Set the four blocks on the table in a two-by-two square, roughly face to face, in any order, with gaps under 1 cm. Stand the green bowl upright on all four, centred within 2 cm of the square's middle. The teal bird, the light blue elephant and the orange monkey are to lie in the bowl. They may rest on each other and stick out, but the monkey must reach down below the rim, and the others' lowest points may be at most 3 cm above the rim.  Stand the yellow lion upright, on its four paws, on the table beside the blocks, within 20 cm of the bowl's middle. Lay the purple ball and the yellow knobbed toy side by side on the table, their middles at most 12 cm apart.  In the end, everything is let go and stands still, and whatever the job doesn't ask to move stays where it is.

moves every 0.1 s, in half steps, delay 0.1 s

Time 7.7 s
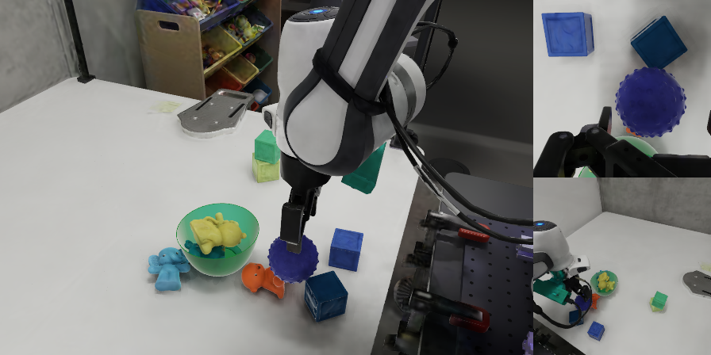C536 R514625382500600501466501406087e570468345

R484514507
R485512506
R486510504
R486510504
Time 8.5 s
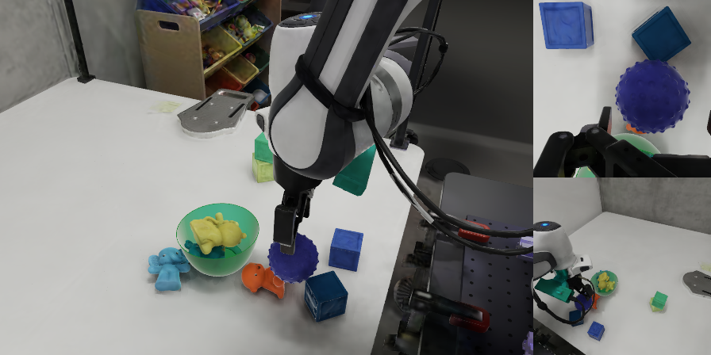C536 R512627383501600501467501405087e567470344

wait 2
R501496498
R501496498
R501496498
R501496498
R501496498
R501496498
R501496498
R503520497496500502500
R504546495
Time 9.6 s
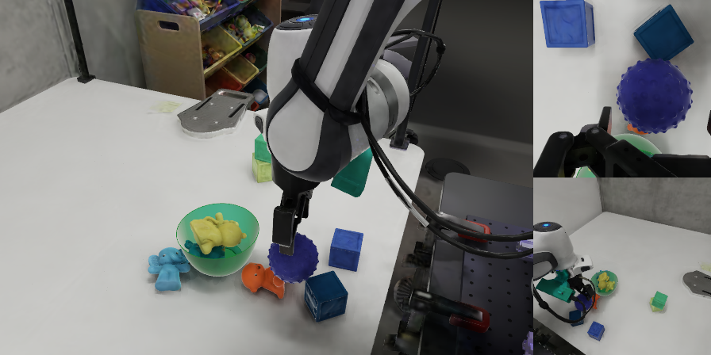C536 R512628383501600501467501405087e565471345

R504564498
R501576508
R497576513507500501500
R494572516508500499500
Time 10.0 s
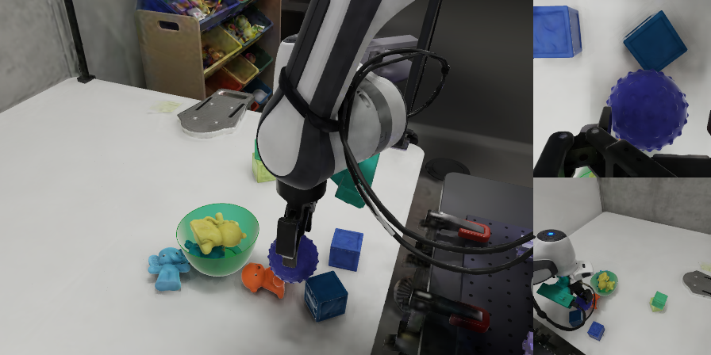C536 R513635381499600496467496406087e561474347

R494560516508498499500
R494548513507498501500
R494534510506498499500
R494524508506498499500
